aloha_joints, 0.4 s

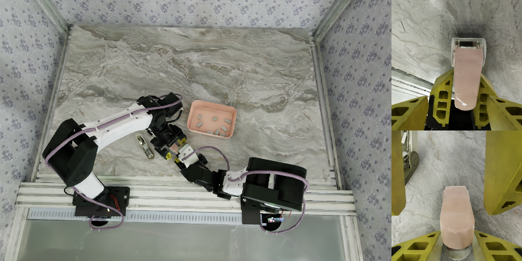R joints 76 99 20 44 26 17, 158 18 18, 61 60 -51, 71 -71 1, 26. L joints -44 103 66 -56 30 -91, 168 39 59, -35 -34 -87, 75 -66 -4, 52. Camera -31 -37 909, 31 0 -95, 3 -100 0
[-0.773, 1.790, 1.158, -0.972, 0.516, -1.584, 0.56, 1.321, 1.735, 0.351, 0.774, 0.461, 0.301, 0.28]

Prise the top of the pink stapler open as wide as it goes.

[-0.747, 1.818, 1.129, -0.903, 0.581, -1.544, 0.56, 1.325, 1.738, 0.349, 0.790, 0.466, 0.300, 0.00]
